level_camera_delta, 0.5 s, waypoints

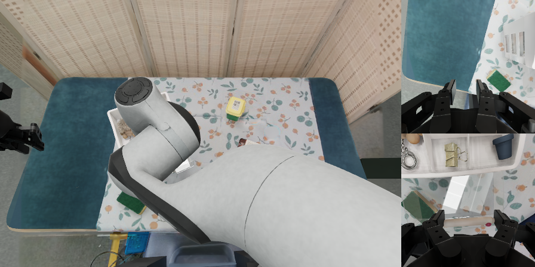R -121 632 238, 0 100 2, 95 -1 33, 73. L -454 516 212, 0 100 0, 97 0 23, 32. Camera 872, -1 90 43, 100 1 0

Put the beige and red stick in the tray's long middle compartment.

R469483596498497500460 L500500500500500500501
